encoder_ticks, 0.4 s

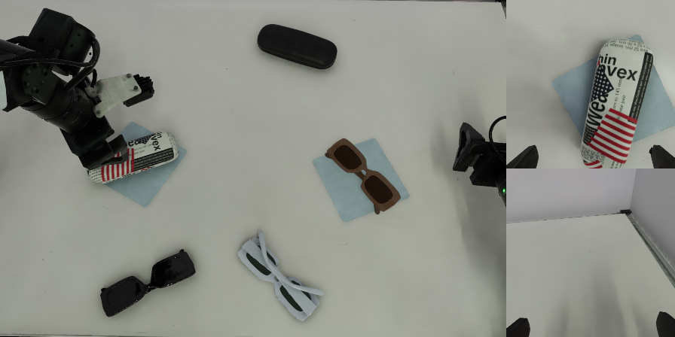R joints 5 97 14 66 8 6, 375 -392 95, 96 -5 -29, -7 -100 -6, 95. L joints -22 109 79 -44 6 36, 379 231 86, 21 -19 -96, -85 -53 -9, 90. Camera 2 -2 712, 45 0 -89, 0 -100 0
2102,3153,2211,2798,2134,2112,95,1799,3292,2950,1543,2113,2453,90

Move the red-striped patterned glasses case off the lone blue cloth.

2102,3153,2211,2798,2134,2112,95,1760,3390,3115,1341,2071,2501,89
